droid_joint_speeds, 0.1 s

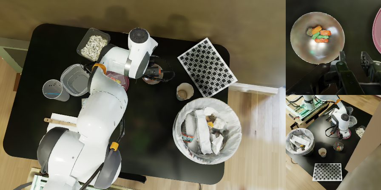R joints -18 44 9 -85 -8 129 -23, 702 -139 153, 0 0 -100, -27 96 0, 30. Camera 340 -230 1188, 21 5 -98, 20 -98 0

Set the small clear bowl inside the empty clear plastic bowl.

[0.02, 0.24, -0.04, 0.05, -0.03, 0.14, 0.05, 0.66]
